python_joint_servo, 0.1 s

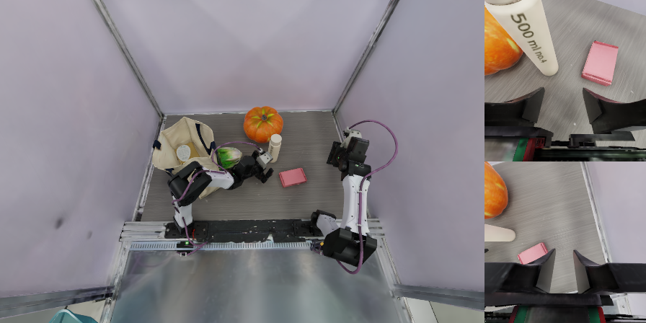R joints -20 56 54 -39 -4 -2, 268 -390 201, 74 -19 -65, -26 -97 -1, 39. L joints -51 108 50 36 3 4, 300 -90 67, 52 -77 -38, -83 -55 -3, 86. Camera -170 16 951, 50 2 -87, -1 -100 -3
right.servo_j([-0.343, 0.969, 0.943, -0.681, -0.068, -0.040])
right.gripper.move(0.039)
left.servo_j([-0.898, 1.885, 0.878, 0.624, 0.059, 0.069])
left.gripper.move(0.086)

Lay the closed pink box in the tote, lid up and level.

right.gripper.move(0.040)
left.servo_j([-0.951, 1.843, 1.090, 0.227, 0.108, 0.142])
left.gripper.move(0.088)
